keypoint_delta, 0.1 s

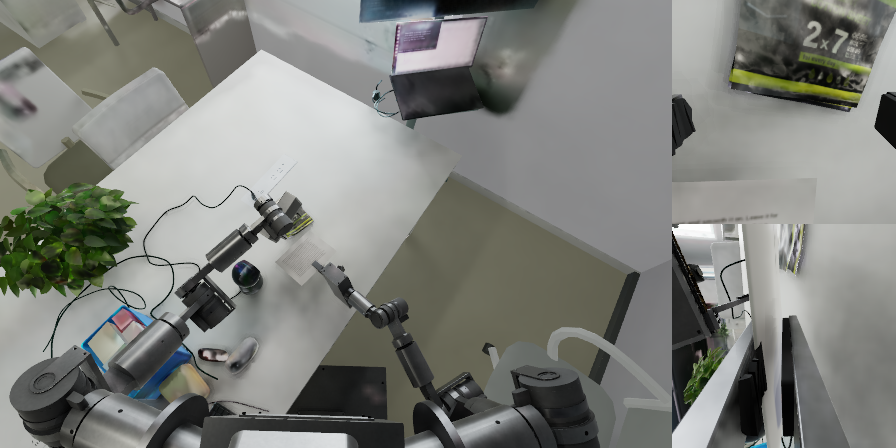R -60 1227 447, -65 33 68, 27 94 -20, 7. L -159 1245 609, 16 96 22, 54 -28 80, 96. Camera 1321, 1 90 44, 100 -1 0

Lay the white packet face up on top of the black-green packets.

R514477497493475498496465513 L489454512503499503498502497
